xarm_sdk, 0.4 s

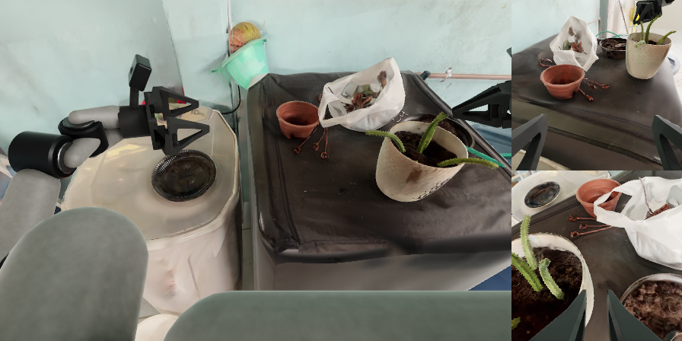R 530 -373 170, 37 81 -46, 87 -47 -12, 17. L 480 174 195, 36 -92 -14, -93 -37 0, 89. Base. Camera 62 59 472, 70 1 -72, 0 -100 -1
right.set_servo_cartesian([530.2, -373.5, 169.8, -165.3, -61.7, 48.4])
right.set_gripper_position(159)
left.set_servo_cartesian([479.8, 173.7, 195.1, 179.5, -81.7, -68.0])
left.set_gripper_position(842)
base.move(0.0, 0.0, 0.0)

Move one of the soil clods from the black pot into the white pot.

right.set_servo_cartesian([561.5, -383.9, 169.4, -170.6, -48.4, 45.3])
right.set_gripper_position(182)
left.set_servo_cartesian([479.8, 173.7, 195.1, 180.0, -81.7, -68.5])
left.set_gripper_position(840)
